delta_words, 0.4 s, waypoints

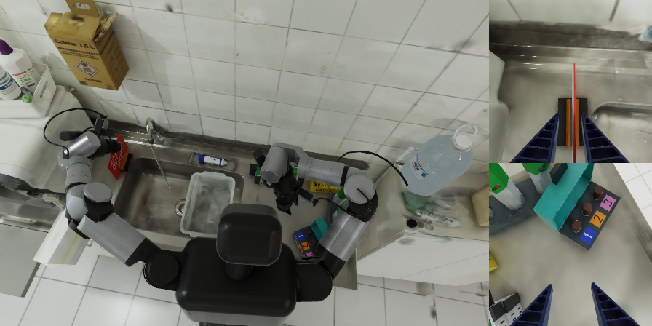R 201 1073 367, 39 88 -26, -56 0 -83, 45. L -555 1102 667, 1 80 60, 100 5 -8, 28. Camera 1239, 1 88 47, 100 -1 0

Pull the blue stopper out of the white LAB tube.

R tipaway 0 close 1 L right 54 up 30 near 56 tipaway 4 ccw 6 tipright 2 open 3
